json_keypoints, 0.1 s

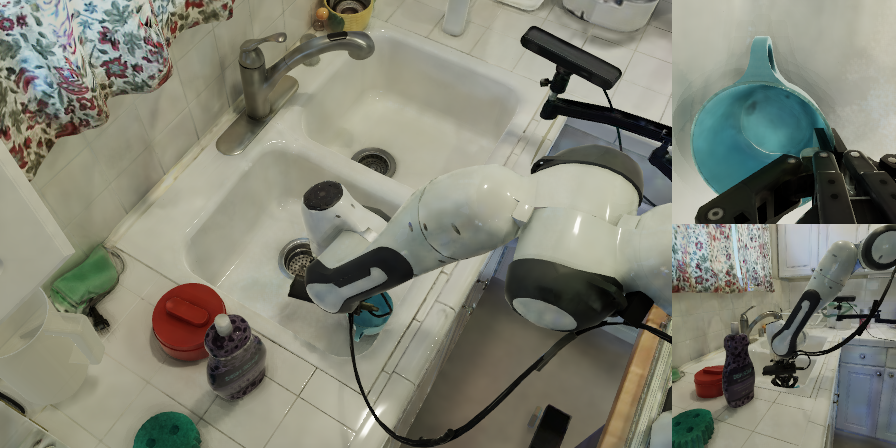R 625 -26 -143, -15 0 -99, 98 16 -15, 5. Camera 362 481 1007, 28 -48 -83, -87 -50 0
{"arm": {"points": [643.3, -25.6, -24.7, 613.1, -28.0, -141.4, 637.2, -24.1, -145.1]}}

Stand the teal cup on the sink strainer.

{"arm": {"points": [637.7, -25.8, 9.5, 607.7, -28.3, -107.1, 627.3, -25.2, -110.5]}}
